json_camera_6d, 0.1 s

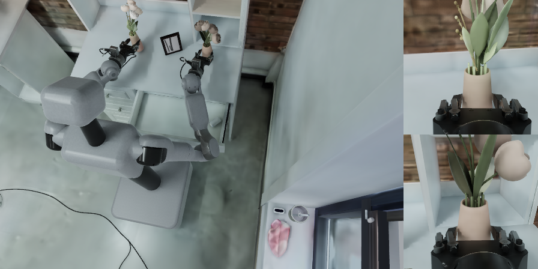R 32 -482 1583, 29 -74 60, 96 25 -16, 60. L -395 -564 1638, 31 -75 59, 95 27 -16, 53. Camera 1764, -7 -34 -94
{"right": {"position": [0.032, -0.482, 1.583], "rotation": [0.034, -0.619, -0.785, 0.955, 0.250, -0.156], "gripper": 0.060}, "left": {"position": [-0.395, -0.564, 1.638], "rotation": [0.035, -0.607, -0.794, 0.949, 0.269, -0.164], "gripper": 0.053}}

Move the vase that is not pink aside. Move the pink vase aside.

{"right": {"position": [0.038, -0.482, 1.559], "rotation": [0.042, -0.611, -0.791, 0.948, 0.274, -0.161], "gripper": 0.019}, "left": {"position": [-0.405, -0.581, 1.619], "rotation": [0.030, -0.599, -0.800, 0.952, 0.261, -0.161], "gripper": 0.012}}
